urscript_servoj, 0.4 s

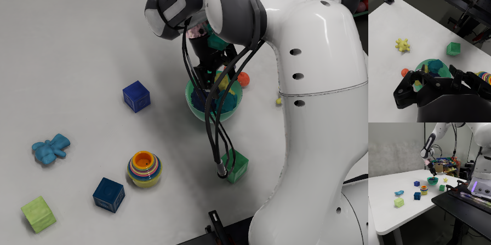R joints -7 46 3 -96 -17 112 -25, 533 -92 131, -48 -21 -85, -52 85 9, 80. Camera -180 300 1135, 53 -21 -82, -37 -93 0
servoj([-0.1206, 0.7980, 0.0593, -1.6800, -0.3045, 1.9607, -0.4414])
rq_move(24)

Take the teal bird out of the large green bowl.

servoj([-0.1187, 0.8544, 0.0604, -1.6070, -0.2888, 1.9184, -0.4395])
